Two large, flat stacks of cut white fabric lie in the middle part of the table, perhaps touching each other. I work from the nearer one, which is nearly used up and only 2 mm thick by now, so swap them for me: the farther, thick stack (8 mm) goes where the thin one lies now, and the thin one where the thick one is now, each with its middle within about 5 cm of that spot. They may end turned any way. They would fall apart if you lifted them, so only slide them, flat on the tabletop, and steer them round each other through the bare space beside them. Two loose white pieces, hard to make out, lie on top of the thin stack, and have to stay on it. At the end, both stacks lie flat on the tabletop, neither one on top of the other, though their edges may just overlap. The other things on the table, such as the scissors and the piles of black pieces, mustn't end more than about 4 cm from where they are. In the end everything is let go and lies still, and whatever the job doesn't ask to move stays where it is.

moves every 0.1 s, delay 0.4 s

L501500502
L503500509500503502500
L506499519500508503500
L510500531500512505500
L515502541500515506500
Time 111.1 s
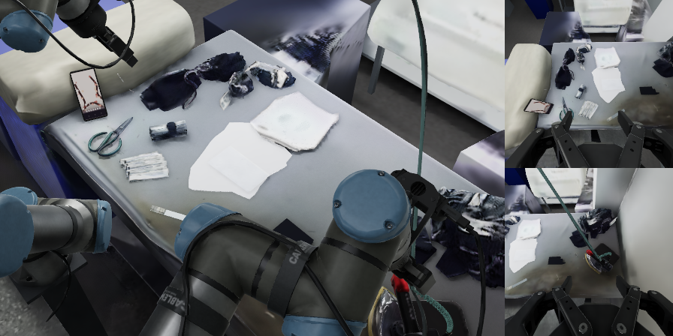C549 R552672352532589532568502427087 L426675484533590529568498427087

L522508550500518508500
L528514557500522509500
L536523563500524510500
L544532566500526510500
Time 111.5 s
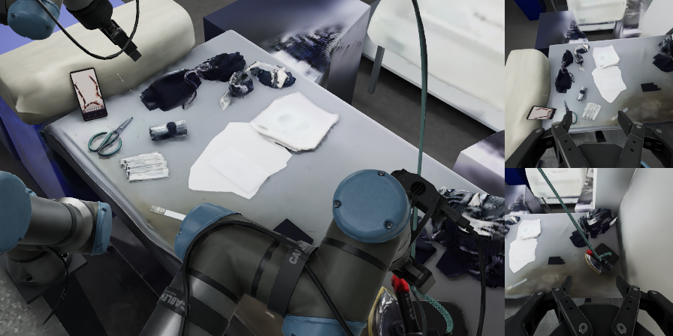C549 R552672352532589532568502427087 L428675490533591526562500422087

L552543567500528510500
L558555565500529511500
L564567561500529511500
L569577554500529511500
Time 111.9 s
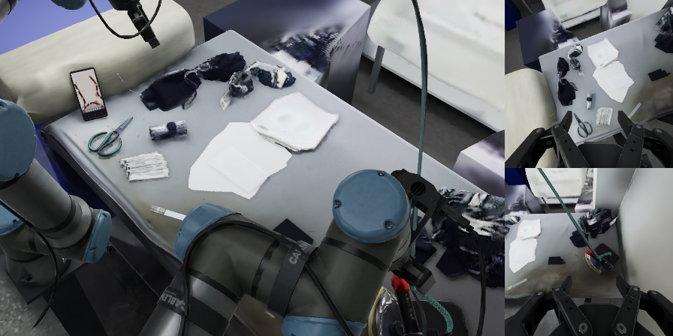C549 R552672352532589532568502427087 L440682513527595517536506407087

L571585546499529510500
L571590537499529509500
L568593527499527509500
L563592517499526508500
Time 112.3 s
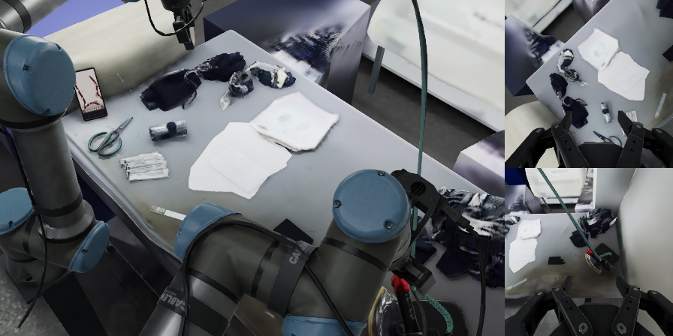C549 R552672352532589532568502427087 L461703537518598508499509400087

L556588509499523507500
L548579503499520506500
L538566500500516505500
L528550498500512504500
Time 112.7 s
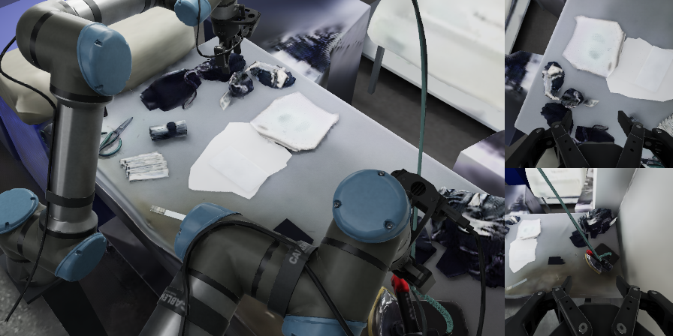C549 R552672352532589532568502427087 L486736549509600502463505407087

L517531498500507502500
L508514499500503501500
L502503500
hold
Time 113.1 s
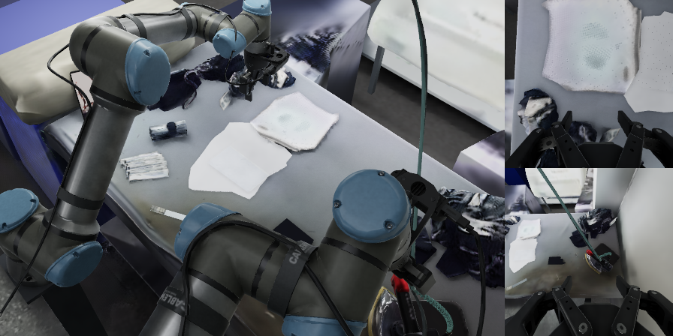C549 R552672352532589532568502427087 L503763551501600500442501419087

hold
hold
L501506502
L500517506
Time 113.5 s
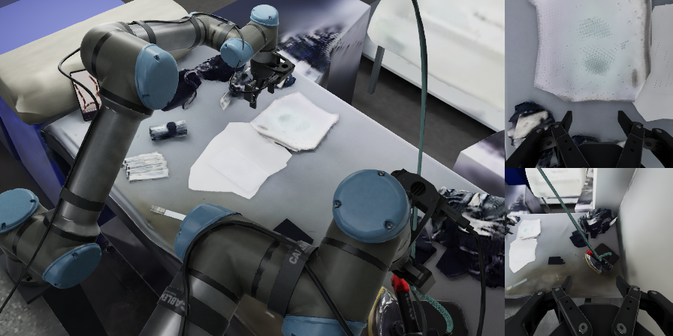C549 R552672352532589532568502427087 L506769550500600500438500421087

L500522508
L499514506
L499504503
hold
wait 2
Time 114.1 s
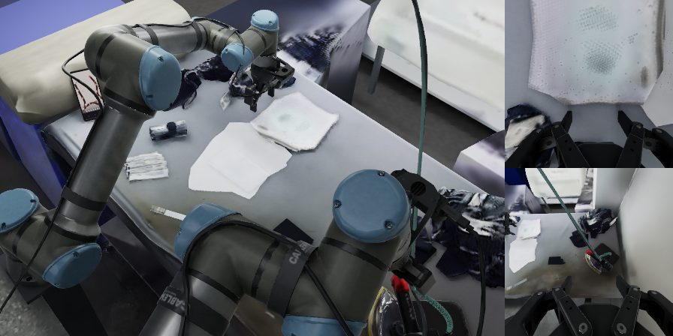C549 R552672352532589532568502427087 L506773551500600500438500421087

L499501501
L500502501
L500502500
L500503500
L500503500
L500504499
L500504499
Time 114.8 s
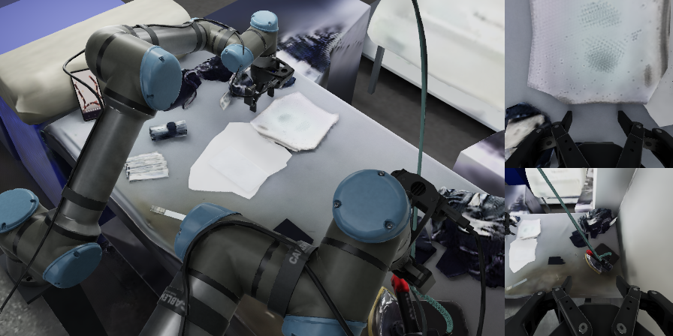C549 R552672352532589532568502427087 L506774552500600500438500421087

L499504499
L500504499
L500504499
L500505499
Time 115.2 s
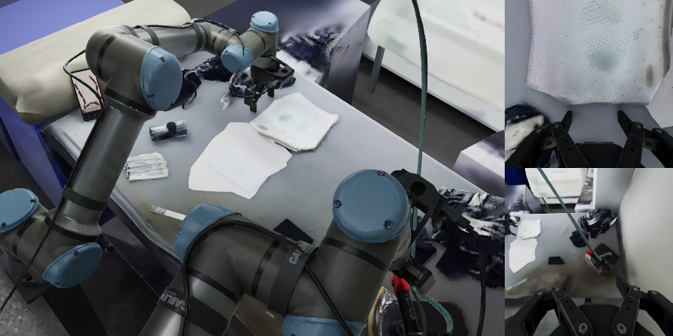C549 R552672352532589532568502427087 L506775553500600500438500421087

L500504499
L500504499
L499504499
L500500500
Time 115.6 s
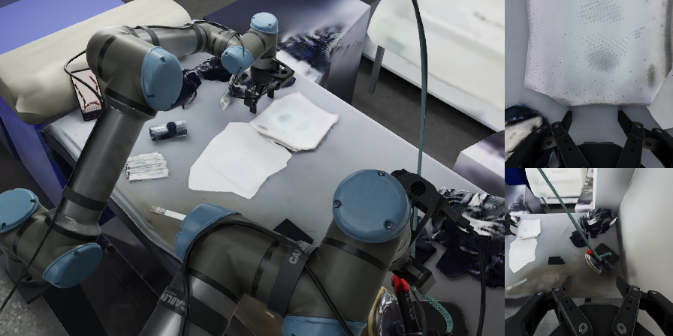C549 R552672352532589532568502427087 L506776552500600500438500421087

hold
L500499499
hold
L500499499
L501498499
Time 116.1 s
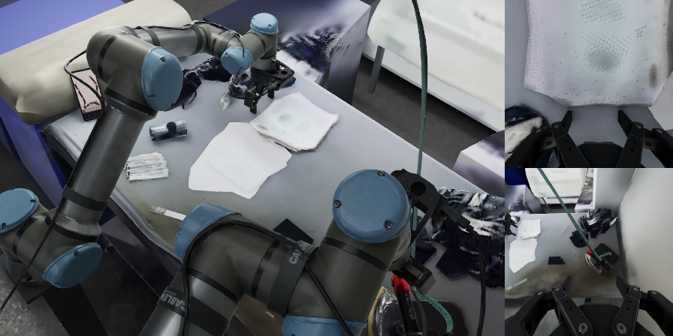C549 R552672352532589532568502427087 L506776553500600500438500421088

L503498497
L504498496
L506498494
L506499494
L510499493500502500500
L513498492500504500500
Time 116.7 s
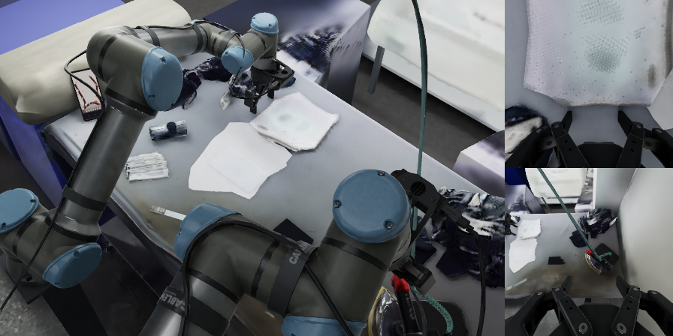C549 R552672352532589532568502427087 L506776552500600500438500421087

L516499492500506500500
L515501491500506500500
L515501492500506500500
L515501491500506500500
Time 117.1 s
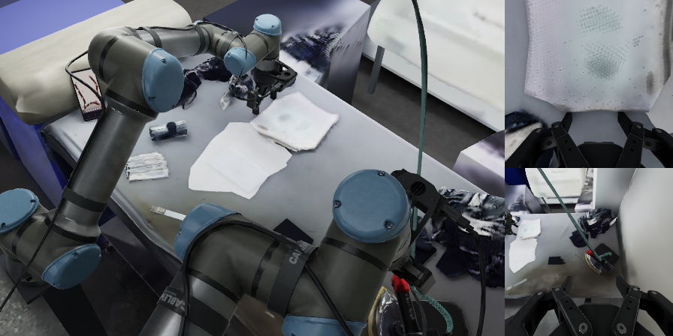C549 R552672352532589532568502427087 L509776550500600500437500422087

L516501491500506500500
L511501493500504500500
L511501493500504500500
L511501492500504500500
